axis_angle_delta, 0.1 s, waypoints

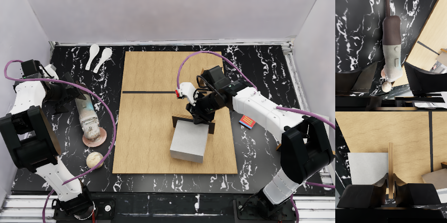R 292 -72 109, 12 57 -81, 97 -24 -3, 13. L 371 385 91, 49 -21 -85, 38 -83 42, 86. Camera -185 28 953, 51 0 -86, 0 -100 0

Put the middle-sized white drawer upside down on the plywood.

right position: 1.0 3.2 2.0; rotation: 0.65 -0.42 0.64 8.9; gripper: 0.0
left position: 0.1 -0.1 0.0; rotation: -0.42 -0.57 -0.70 0.6; gripper: 8.6
